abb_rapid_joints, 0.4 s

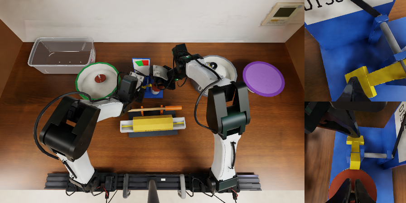R joints 16 128 97 -45 -39 -71, 431 -16 87, 2 66 -75, 100 2 4, 7. L joints -23 112 51 16 -4 -1, 430 75 39, 67 -23 -71, -33 -94 -1, 0. Camera 43 1 785, 39 1 -92, 1 -100 0
T_ROB_R: MoveAbsJ [15.8,128.0,97.4,-45.0,-38.5,-70.5], vmax, fine, tool0;
T_ROB_R: g_MoveTo 6.8;
T_ROB_L: MoveAbsJ [-23.1,111.5,51.3,15.6,-4.3,-1.5], vmax, fine, tool0;
T_ROB_L: g_MoveTo 0.0;

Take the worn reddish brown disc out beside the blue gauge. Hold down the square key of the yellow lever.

T_ROB_R: MoveAbsJ [8.8,133.6,107.6,-60.2,-38.1,-79.6], vmax, fine, tool0;
T_ROB_R: g_MoveTo 0.0;
T_ROB_L: MoveAbsJ [-22.9,111.1,51.2,15.6,-3.5,-1.3], vmax, fine, tool0;
